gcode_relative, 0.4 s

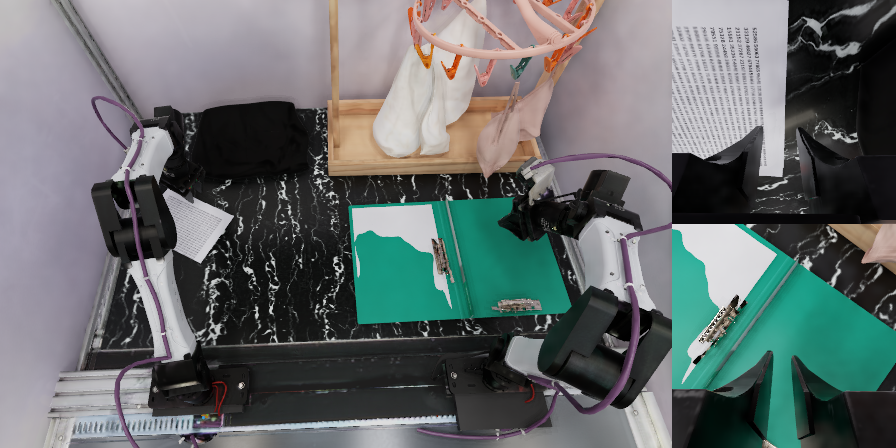R 296 -357 152, 63 47 -62, 59 -81 -1, 18. L 468 377 42, 11 23 -97, 88 -47 -1, 33. Camera -104 20 899, 48 -1 -88, -4 -100 -1

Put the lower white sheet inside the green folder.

T1 G91 G1 X0.0 Y0.0 Z0.0 A0.0 B0.0 C0.0 S17.8
T2 G91 G1 X-0.5 Y0.0 Z-13.5 A-0.7 B0.1 C0.2 S32.8
